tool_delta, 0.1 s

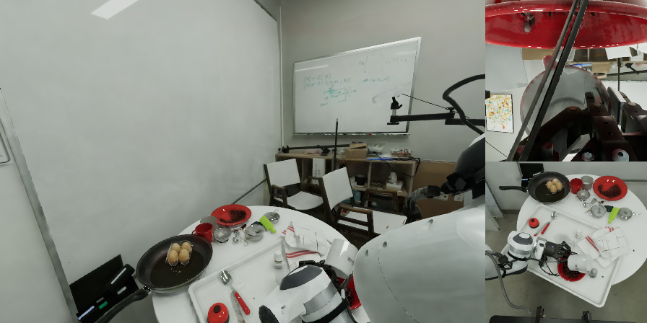R 255 523 559, 67 22 71, -73 0 68, 10. Camera 640, -2 24 97, 100 6 0

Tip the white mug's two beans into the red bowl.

R489501477498521494490
